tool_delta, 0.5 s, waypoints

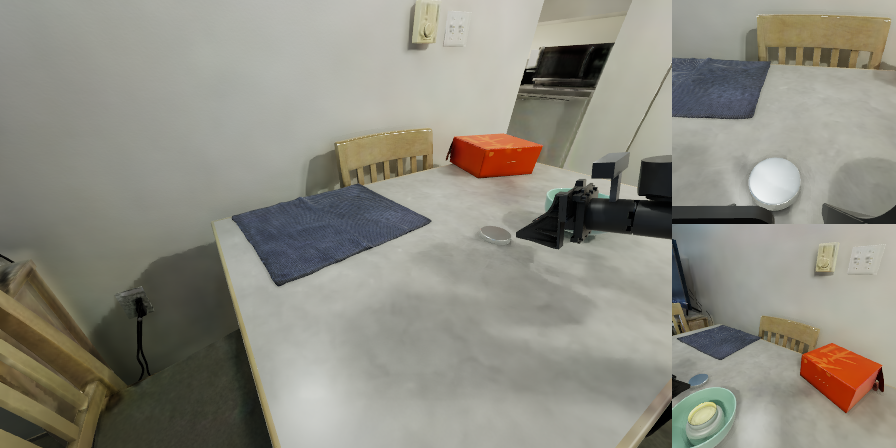R 399 303 477, -58 28 77, 80 2 60, 74. Camera 351, -1 51 86, 100 3 0

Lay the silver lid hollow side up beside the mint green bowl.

R495494504500503498500
